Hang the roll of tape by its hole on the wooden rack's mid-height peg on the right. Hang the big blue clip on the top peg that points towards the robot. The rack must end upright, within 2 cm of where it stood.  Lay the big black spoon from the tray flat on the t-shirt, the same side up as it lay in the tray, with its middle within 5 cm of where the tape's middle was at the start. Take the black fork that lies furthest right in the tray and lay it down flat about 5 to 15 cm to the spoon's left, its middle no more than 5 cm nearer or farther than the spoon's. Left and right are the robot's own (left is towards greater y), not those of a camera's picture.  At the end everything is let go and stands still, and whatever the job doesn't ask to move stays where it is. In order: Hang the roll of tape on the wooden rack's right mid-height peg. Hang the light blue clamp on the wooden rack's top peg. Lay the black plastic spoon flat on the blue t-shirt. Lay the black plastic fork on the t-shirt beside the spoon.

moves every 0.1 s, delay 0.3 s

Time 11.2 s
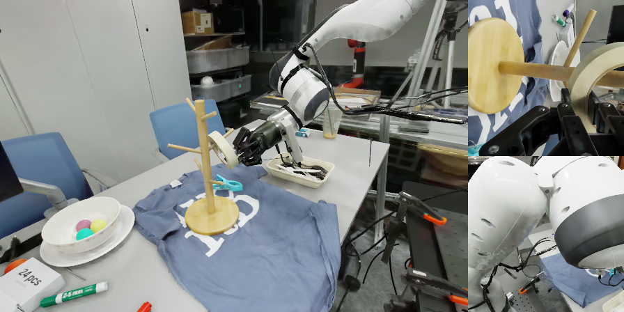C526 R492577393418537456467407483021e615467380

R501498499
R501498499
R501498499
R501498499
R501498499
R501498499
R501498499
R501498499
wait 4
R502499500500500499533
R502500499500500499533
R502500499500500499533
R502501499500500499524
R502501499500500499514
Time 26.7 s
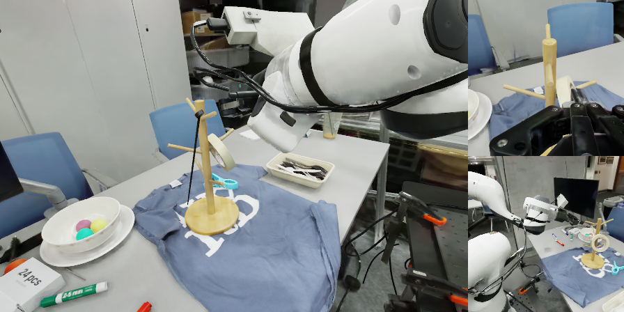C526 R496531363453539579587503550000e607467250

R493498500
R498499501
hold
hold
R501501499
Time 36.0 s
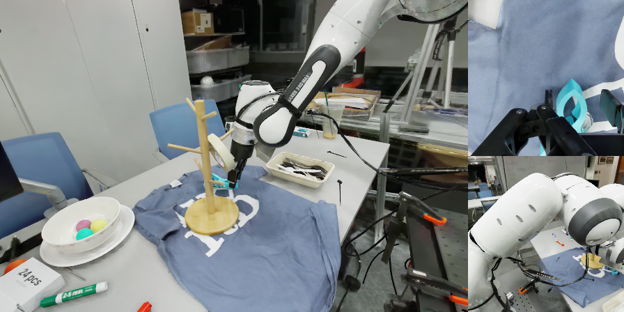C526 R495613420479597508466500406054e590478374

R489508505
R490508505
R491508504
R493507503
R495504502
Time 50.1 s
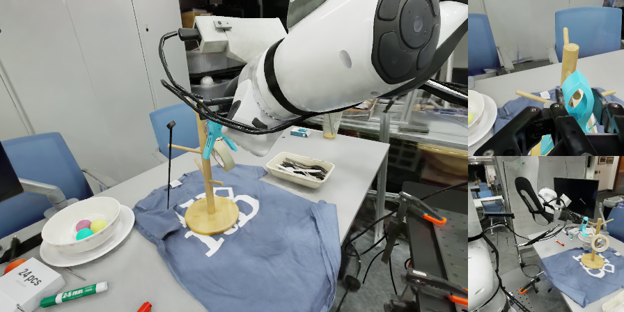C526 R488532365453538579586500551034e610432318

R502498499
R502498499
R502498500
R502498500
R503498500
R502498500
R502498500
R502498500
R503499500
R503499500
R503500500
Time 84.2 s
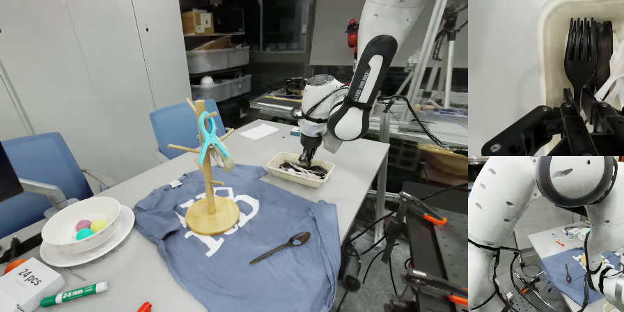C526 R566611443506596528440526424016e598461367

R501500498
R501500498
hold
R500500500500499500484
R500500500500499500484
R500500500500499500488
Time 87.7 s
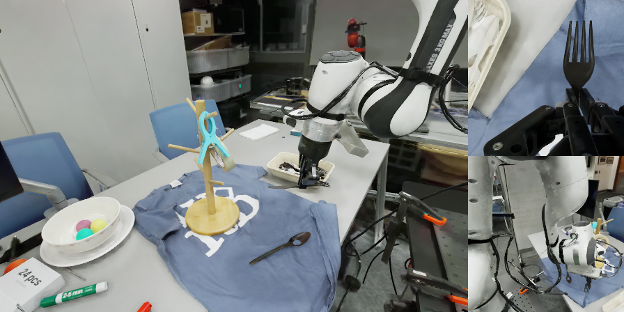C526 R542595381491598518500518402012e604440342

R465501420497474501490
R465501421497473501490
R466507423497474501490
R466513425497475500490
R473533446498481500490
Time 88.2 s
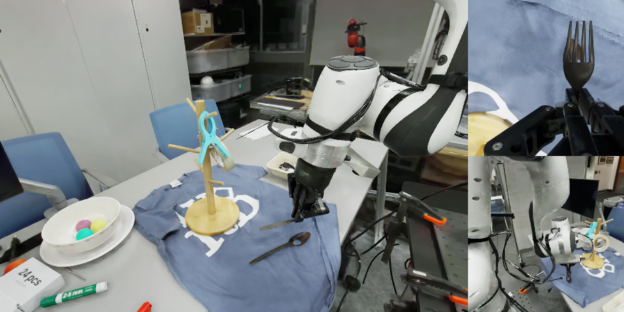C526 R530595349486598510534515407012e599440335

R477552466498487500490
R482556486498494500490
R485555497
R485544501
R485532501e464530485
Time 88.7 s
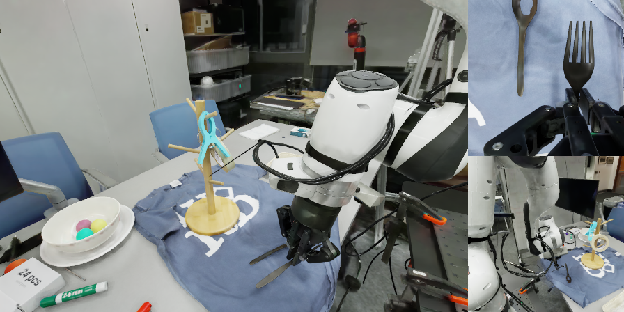C526 R525602328483598505555514418012e590444330

R485520500e475521487
R487513500
R487508500
R488507501
R489507501
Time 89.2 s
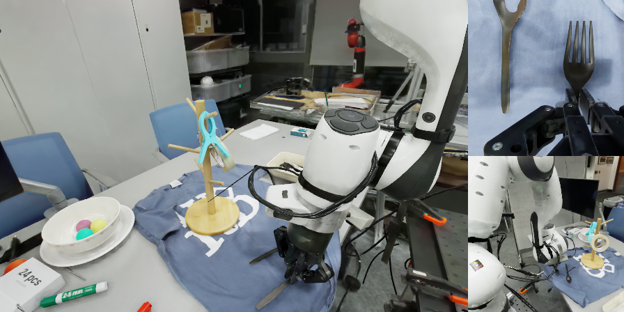C526 R524612328485599504557512419012e579452327

R489507501
R491507500
R494506499
R497504499
hold
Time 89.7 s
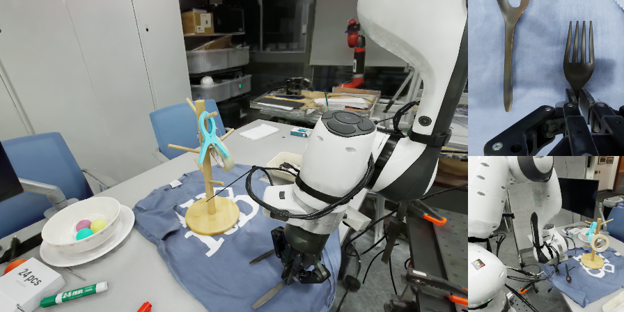C526 R522613328484599504556513418012e577453326

hold
R500498501
R501498501
R501498500
R501498500
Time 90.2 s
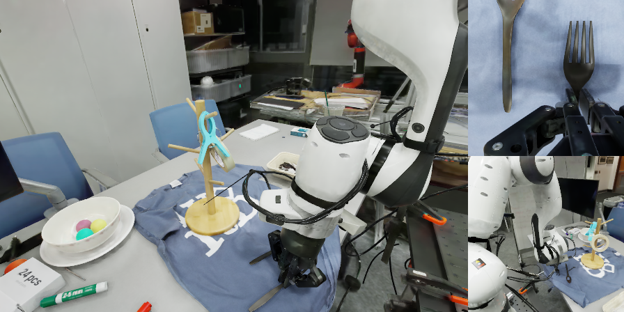C526 R521614328483599504555513418012e576455326

R501498500
R501498500
R501498500
R501498500
R501498500
R501498500
R501498500
R501498500
R501498500
R502499500
R502499500
R502500500
hold
R501500500500500500531
R501499500500500500531
R500499501500500500530
R500499501500500500520
R500490501500500500510
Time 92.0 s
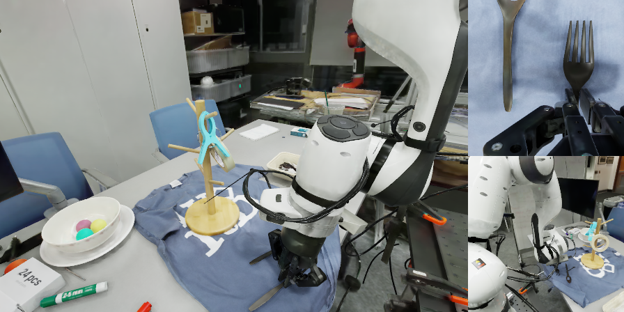C526 R521614328484599504555512417023e576454326

R500482500
R504466500500500498500
R508452500501500497500
R517442497500501493500
R520453499501501493500
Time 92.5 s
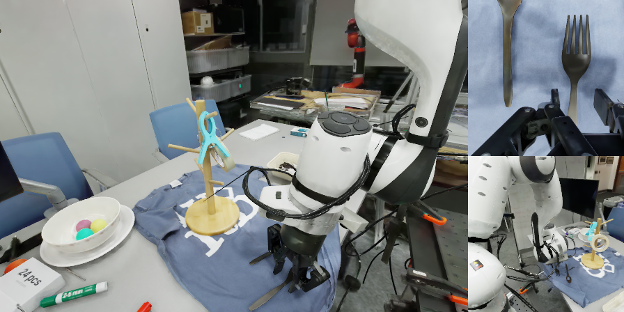C526 R520611327483599502554511417042e581451328

R528451495500501490500
R530455492499502489500
R530455489498502489500
R524463493500501491500
R519471496501500494500
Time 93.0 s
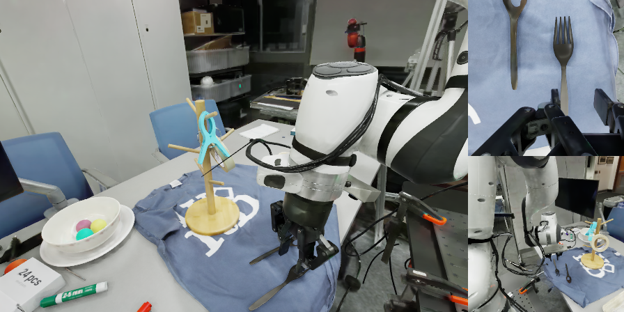C526 R525593324492600500551505414042e598440332

R512482499501499496500
R506490500
R501495500
R499497499
R497498498
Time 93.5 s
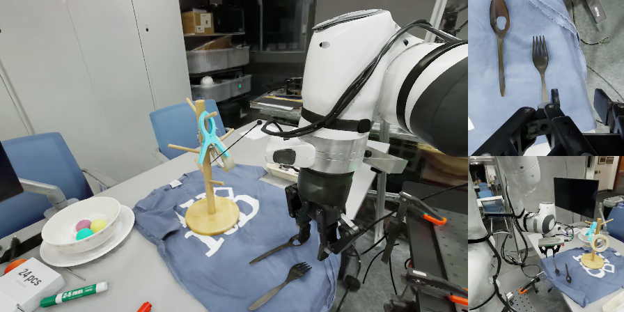C526 R532583323500600501549501413042e610433323

R496497498
R496497498
R496497498
R496497499
R496498500
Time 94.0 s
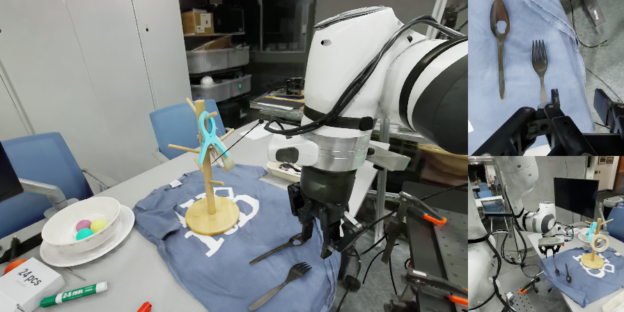C526 R532583322500600500550500413042e610432322

R497499501
hold
hold
hold
hold
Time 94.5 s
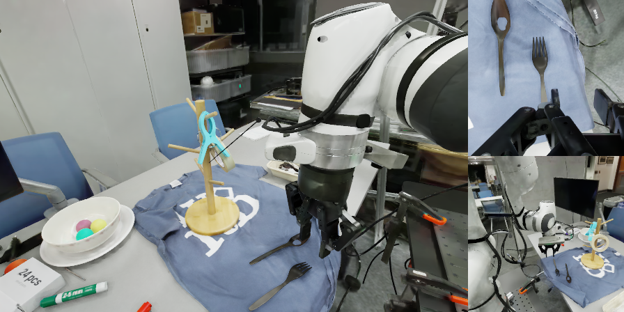C526 R531582322500600500550500413042e611432322

hold
hold
hold
hold
hold
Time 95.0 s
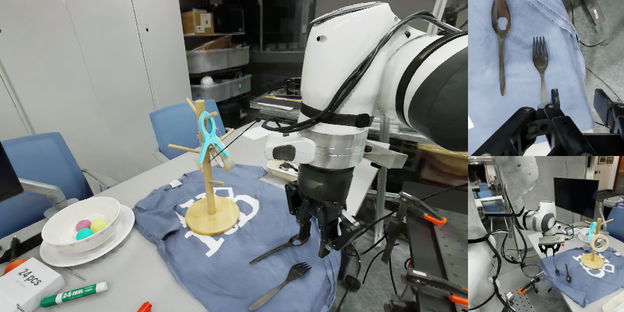C526 R531582322500600500550500413042e611432322

hold
hold
hold
hold
hold
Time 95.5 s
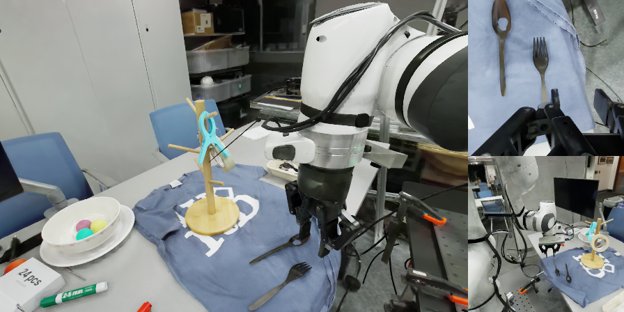C526 R531582323500600500550500413042e611432322

done
